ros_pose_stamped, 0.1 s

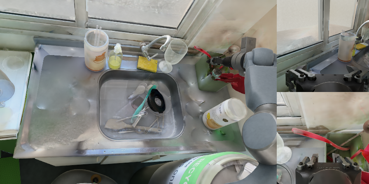R 782 -331 149, 51 15 -85, 30 -95 1, 37. L 367 501 222, 85 -38 -37, -42 -91 -1, 103. Camera 128 53 834, 46 -10 -88, 26 -94 24
right_pose: {position: {x: 0.7816, y: -0.3308, z: 0.1485}, orientation: {x: -0.950, y: -0.146, z: -0.273, w: 0.039}}
right_gripper: {position: 0.0368}
left_pose: {position: {x: 0.3669, y: 0.5013, z: 0.2215}, orientation: {x: 0.807, y: -0.177, z: 0.550, w: 0.117}}
left_gripper: {position: 0.1032}

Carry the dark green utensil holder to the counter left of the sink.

right_pose: {position: {x: 0.7986, y: -0.3285, z: 0.1190}, orientation: {x: -0.950, y: -0.146, z: -0.273, w: 0.037}}
right_gripper: {position: 0.0361}
left_pose: {position: {x: 0.3840, y: 0.4371, z: 0.2258}, orientation: {x: 0.807, y: -0.210, z: 0.534, w: 0.137}}
